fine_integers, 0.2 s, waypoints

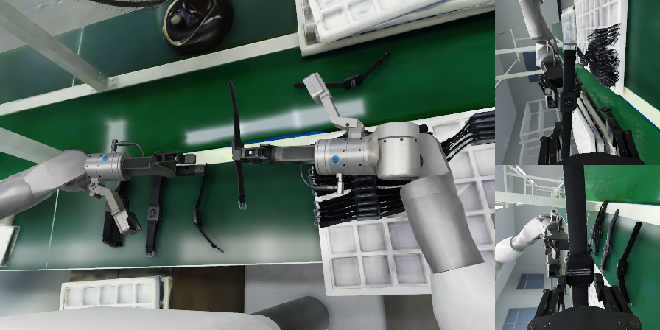R 331 -11 192, 12 98 -14, 16 -16 -98, 37. L 329 96 186, 1 -98 -21, 0 21 -98, 57. Camera 131 -208 720, 31 32 -89, 1 -94 -34
33094,-1092,19209,-17121,-461,-2242,3706,32881,9611,18576,-72,24331,-19708,5724

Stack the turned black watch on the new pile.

31488,-1118,20022,-15907,745,-1292,2568,33686,6650,19581,-165,22623,-21749,5838
